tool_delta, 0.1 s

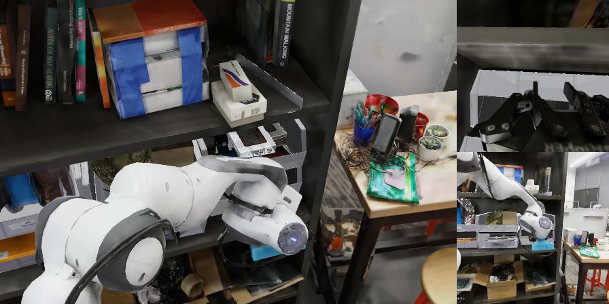R 67 967 861, -18 57 80, -97 3 -24, 49. Camera 1013, 0 67 74, 100 0 0

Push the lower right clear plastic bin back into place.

R490508528499501502499
